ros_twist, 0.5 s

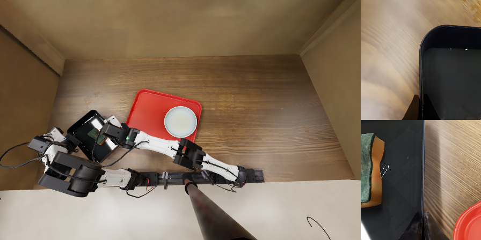R 244 368 73, 37 57 -74, 69 -70 -19, 3. L 205 585 67, 46 26 -85, 71 -69 18, 3. Camera 31 28 896, 31 0 -95, -3 -100 0

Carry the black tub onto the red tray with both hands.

right_twist: {linear: {x: 0.004, y: -0.082, z: 0.023}, angular: {x: -0.01, y: 0.00, z: -0.35}}
right_gripper: {position: 0.000}
left_twist: {linear: {x: 0.078, y: -0.080, z: 0.025}, angular: {x: -0.01, y: 0.00, z: -0.34}}
left_gripper: {position: 0.000}
